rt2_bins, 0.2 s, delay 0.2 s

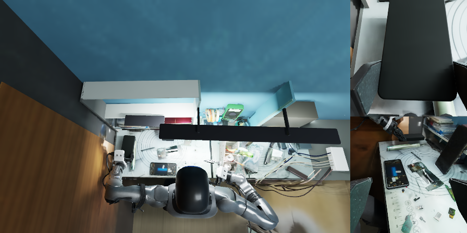R 114 -76 165, 25 95 -20, 97 -26 0, 81. L 210 361 52, 76 -7 -64, -6 -100 3, 71. Camera 54 54 1105, 35 2 -94, 2 -100 -2

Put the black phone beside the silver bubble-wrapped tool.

0 128 128 128 128 128 128 0 129 129 119 128 128 129 85
